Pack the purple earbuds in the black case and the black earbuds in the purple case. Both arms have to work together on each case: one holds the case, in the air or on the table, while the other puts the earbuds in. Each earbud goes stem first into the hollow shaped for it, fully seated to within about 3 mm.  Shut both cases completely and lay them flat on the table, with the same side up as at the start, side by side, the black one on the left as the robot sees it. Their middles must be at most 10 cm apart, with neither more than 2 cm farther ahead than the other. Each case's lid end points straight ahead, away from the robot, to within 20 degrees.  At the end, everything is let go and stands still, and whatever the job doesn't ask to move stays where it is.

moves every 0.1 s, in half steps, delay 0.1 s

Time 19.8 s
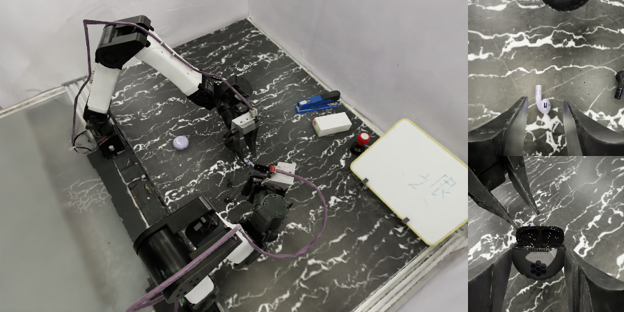C557 R521680352509514599597521488049 L515696372548544424416499446031

L505514503
L506510502
L508506503
L508508503
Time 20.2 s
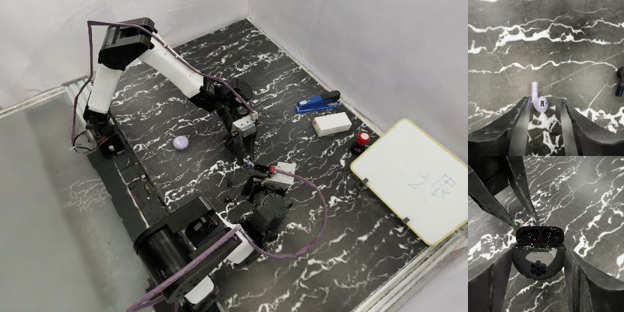C557 R521680352509514599597521488049 L514699372547545424416497446029

L508510503499500494500
L508512503499500494500
L505516503
L505510503
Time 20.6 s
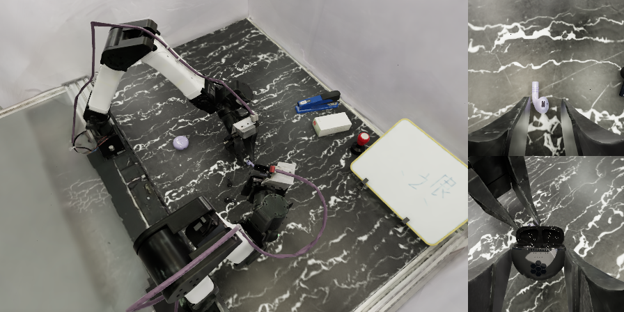C557 R521680352509514599597521488049 L515701372546545424415496447029

L505504503499498494500
L508498503500498493500
L507498504
L507498504
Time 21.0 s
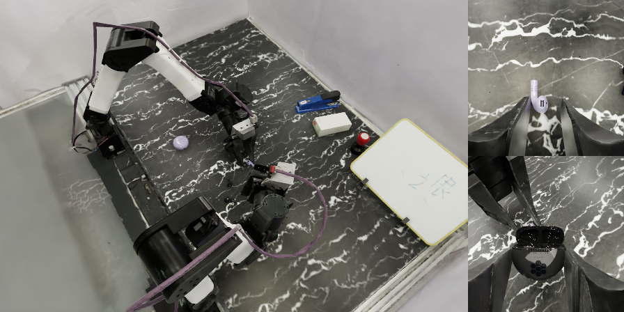C557 R521680352509514599597521488049 L515702372547544423415497447029

L507498504
L505498503
L503498502
hold
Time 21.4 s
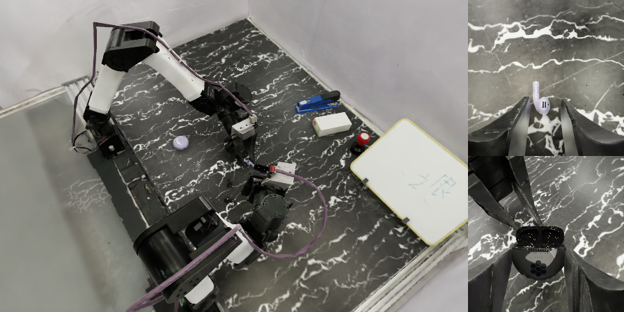C557 R521680352509514599597521488049 L515702372548543423415499447029

hold
hold
L499502502501500503472
L499502502501500503472
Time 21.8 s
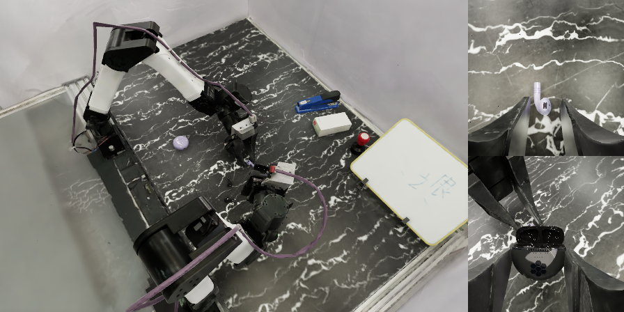C557 R521680352509514599597521488049 L515701372548543423415499447024

L500502500501500503482
L500500500501500503487
L500500500501500503487
L502500501501500503487
L500500500
hold
